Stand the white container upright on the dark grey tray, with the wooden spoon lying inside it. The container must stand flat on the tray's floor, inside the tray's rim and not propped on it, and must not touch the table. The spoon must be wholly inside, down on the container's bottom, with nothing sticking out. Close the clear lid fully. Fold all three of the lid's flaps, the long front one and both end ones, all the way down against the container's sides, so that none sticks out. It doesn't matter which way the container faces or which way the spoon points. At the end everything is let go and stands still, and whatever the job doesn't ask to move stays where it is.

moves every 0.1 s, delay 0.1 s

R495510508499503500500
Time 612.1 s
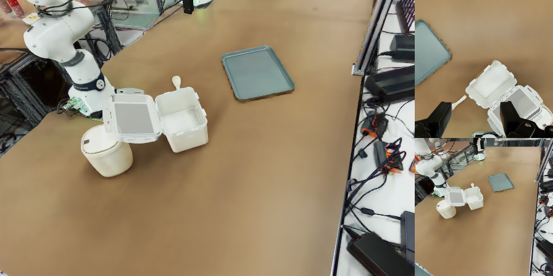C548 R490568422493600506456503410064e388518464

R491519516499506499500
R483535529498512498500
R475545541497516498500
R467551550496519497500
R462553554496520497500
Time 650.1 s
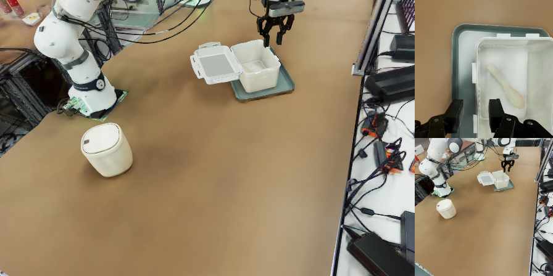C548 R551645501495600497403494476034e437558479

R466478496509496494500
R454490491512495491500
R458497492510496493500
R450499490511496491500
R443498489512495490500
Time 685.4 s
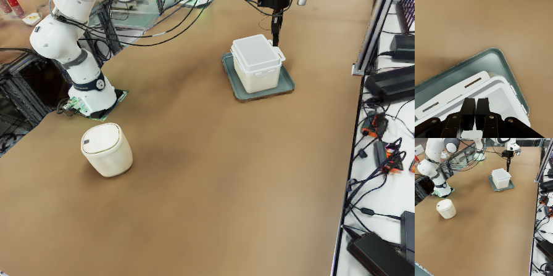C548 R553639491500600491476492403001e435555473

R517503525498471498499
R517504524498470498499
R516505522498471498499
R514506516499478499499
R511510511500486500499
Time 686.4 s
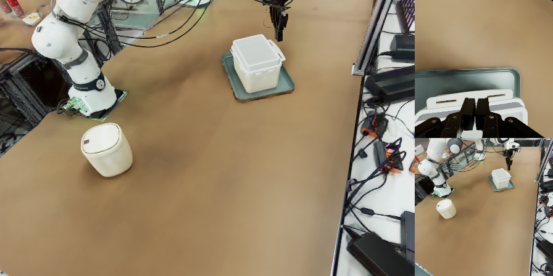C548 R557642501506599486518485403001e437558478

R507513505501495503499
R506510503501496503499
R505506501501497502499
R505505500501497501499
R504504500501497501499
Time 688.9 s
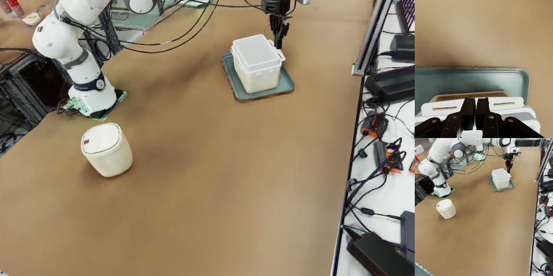C548 R557651502500599486523486404001e441567480

R500517501499500502499
R499516501499500502499
R498515500499500503499
R498514500498500503499
R499512500498500503499
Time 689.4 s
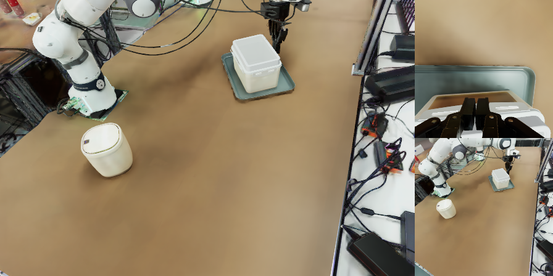C548 R555656502497599486523487403001e442570480

R500511500
R500511500498499502499
R499510499
R498510498498499502499
R499508498
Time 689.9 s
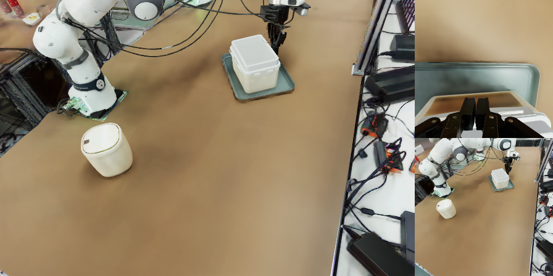C548 R554659502494599485523487404001e443572481

R500506498
R502504499
R502503499
R503502500
R503502500
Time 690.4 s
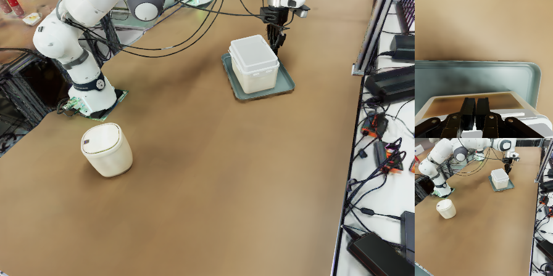C548 R553660502493598484523486404001e443573482

R503502501
R502501501
hold
hold
hold
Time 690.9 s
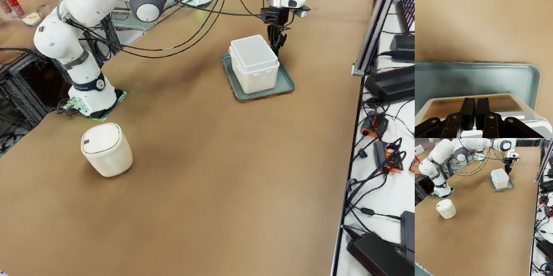C548 R554661502493598483524485404001e443575483

hold
hold
hold
hold
hold
hold
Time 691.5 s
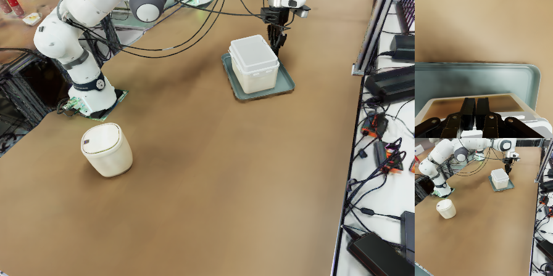C548 R554661502493598483524485404001e443574483

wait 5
R504490503501500498499
R510480506501500496499
R511462506502499493499
R510446506502499491499
R506437505502500491523
R500434502502500492523
R496436500502500492540
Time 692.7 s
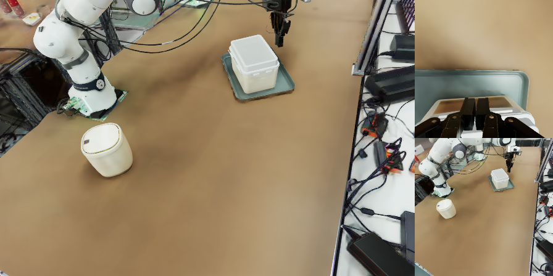C548 R558646503502599486523486404005e441567482

R494440500502500492540
R493461500501501494540
R493480500500501497533
R494496501500501499524
R497504502500502499514
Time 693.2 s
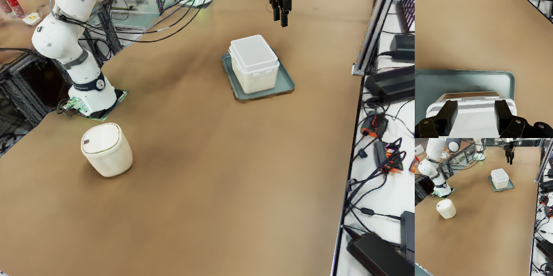C548 R558627503509599488523486404054e435554479

R499505503
R500502502
hold
R499497501
R499496500
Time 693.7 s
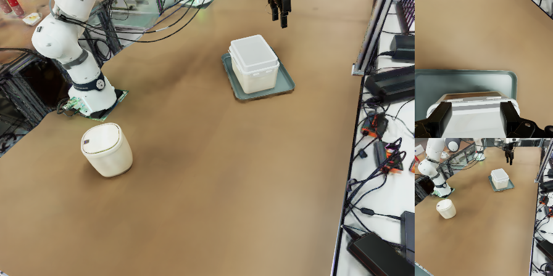C548 R557629503509599488522486403063e435554478

R499497499
hold
hold
R501502499
R502502499
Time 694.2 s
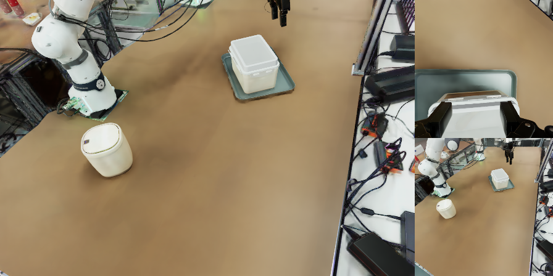C548 R557628503510599488521486403063e434552478

R502501500
R502500500
R502500500
R502500500
R502500500
R502500500
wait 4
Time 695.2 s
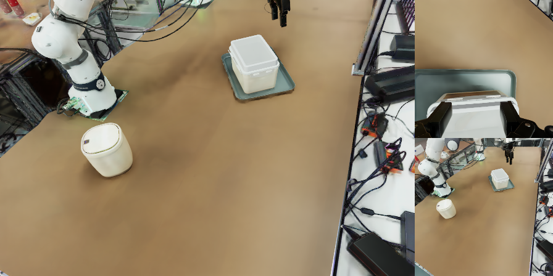C548 R557628503510599487521486403063e434552478

hold
hold
hold
hold
hold
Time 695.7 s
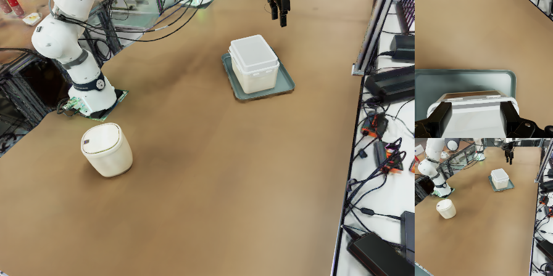C548 R557628503510599487521486403063e434552478

done
